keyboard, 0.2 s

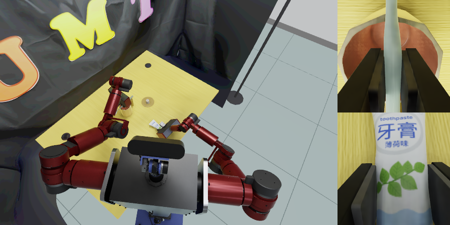R -26 1177 579, -48 80 36, 65 5 75, 32. L -292 1088 721, 3 100 8, -79 -3 61, 9. Camera 1209, 2 85 52, 100 -2 0

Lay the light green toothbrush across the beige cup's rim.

R> a1 f2 s1 x5 L> f2 x5
